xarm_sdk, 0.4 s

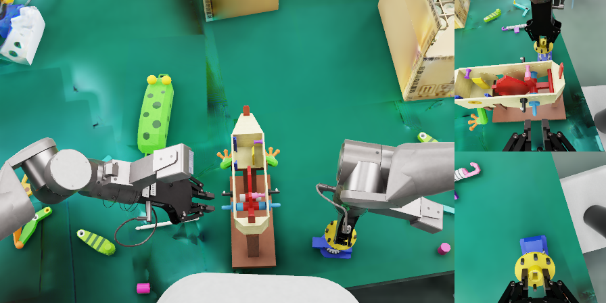R 338 -172 70, -1 3 -100, -96 29 1, 19. L 368 64 174, 4 -76 -65, -100 2 -8, 15. Camera 7 -6 1010, 48 3 -88, -4 -100 -6
right.set_servo_cartesian([337.8, -172.1, 70.5, 179.2, 1.3, -107.0])
right.set_gripper_position(233)
left.set_servo_cartesian([367.5, 63.9, 173.9, -172.6, -48.8, -96.8])
left.set_gripper_position(177)

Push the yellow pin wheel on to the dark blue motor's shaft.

right.set_servo_cartesian([336.9, -165.1, 54.7, 179.0, 0.7, -89.8])
right.set_gripper_position(64)
left.set_servo_cartesian([367.5, 63.9, 173.9, -172.6, -48.9, -96.8])
left.set_gripper_position(182)
